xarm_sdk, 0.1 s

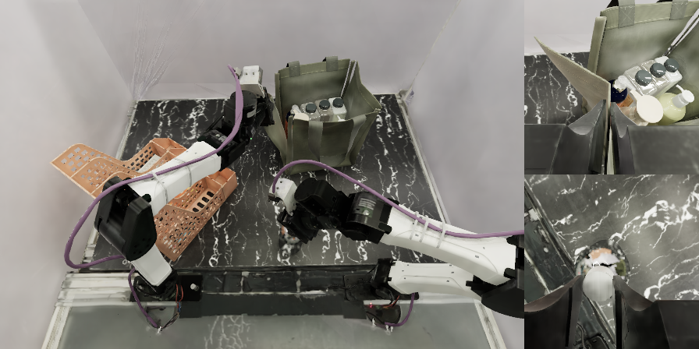R 127 -53 162, 29 57 -77, 89 -46 -1, 30. L 444 1 280, 92 -35 -16, -31 -91 27, 3. Camera -125 10 846, 51 2 -86, 0 -100 -2
right.set_servo_cartesian([127.4, -53.2, 162.3, -179.5, -39.7, 62.0])
right.set_gripper_position(279)
left.set_servo_cartesian([444.2, 1.3, 280.4, 120.4, -71.8, 39.8])
left.set_gripper_position(28)

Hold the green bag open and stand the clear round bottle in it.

right.set_servo_cartesian([127.6, -53.3, 162.3, -179.5, -39.7, 61.9])
right.set_gripper_position(0)
left.set_servo_cartesian([444.0, 1.1, 280.5, 120.5, -71.8, 39.8])
left.set_gripper_position(0)
